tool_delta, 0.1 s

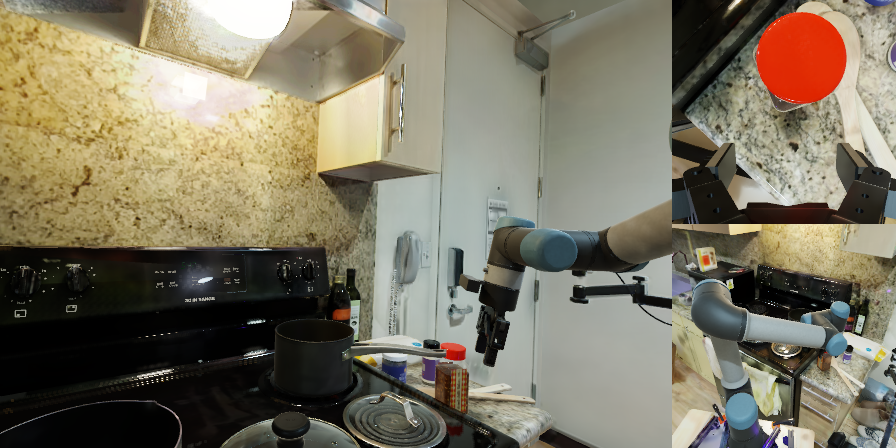R 337 258 754, -18 98 4, 18 -1 98, 68. Camera 400, 0 -2 100, 100 -4 0

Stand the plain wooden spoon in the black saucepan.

R433572542503499487499
